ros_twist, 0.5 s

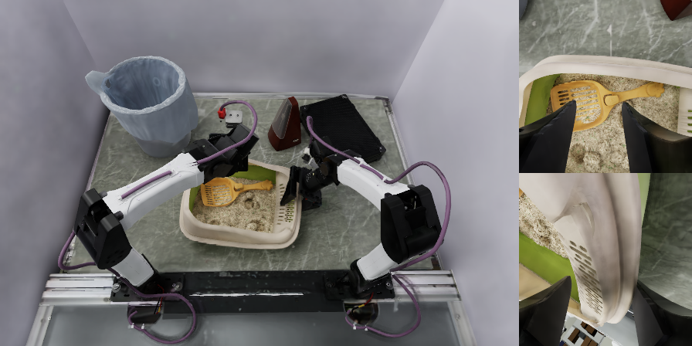R 229 -115 86, 4 53 -85, -9 -84 -53, 60. L 319 71 201, 74 1 -67, 0 -100 -2, 51. Camera -177 8 946, 52 -3 -86, -1 -100 2

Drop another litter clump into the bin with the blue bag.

right_twist: {linear: {x: 0.000, y: 0.000, z: 0.000}, angular: {x: 0.00, y: 0.00, z: 0.00}}
right_gripper: {position: 0.021}
left_twist: {linear: {x: -0.052, y: -0.067, z: -0.089}, angular: {x: 0.00, y: 0.01, z: 0.01}}
left_gripper: {position: 0.052}
